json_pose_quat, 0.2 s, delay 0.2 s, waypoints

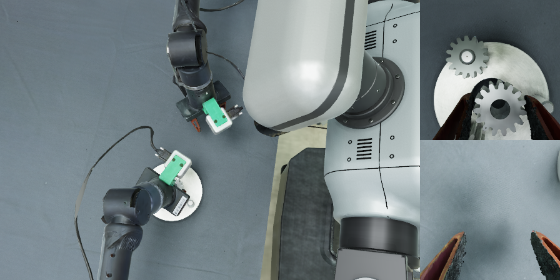R 252 -98 75, -20 24 -95, 77 64 0, 54. L 306 65 52, -20 -37 -91, -90 44 2, 42. Camera 197 242 991, 5 -30 -95, -99 -15 0
{"right": {"position": [0.252, -0.098, 0.075], "rotation": [0.143, -0.422, -0.893, -0.066], "gripper": 0.054}, "left": {"position": [0.306, 0.065, 0.052], "rotation": [0.188, 0.518, -0.827, 0.108], "gripper": 0.042}}

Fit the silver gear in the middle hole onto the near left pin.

{"right": {"rotation": [0.143, -0.419, -0.894, -0.067], "gripper": 0.055}, "left": {"position": [0.300, 0.070, 0.068], "rotation": [0.170, 0.630, -0.746, 0.135], "gripper": 0.030}}
